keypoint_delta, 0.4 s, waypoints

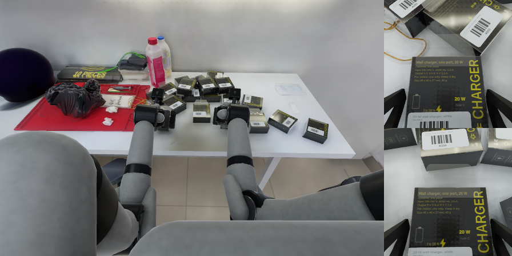R 162 541 582, 13 70 70, 99 -1 -17, 90. L -123 537 575, 10 71 70, 99 0 -15, 89. Base. Camera 562, 0 72 70, 100 0 0

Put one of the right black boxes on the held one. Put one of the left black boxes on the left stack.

R501502500495500500504499498 L502501500503501500495501501 B500500500
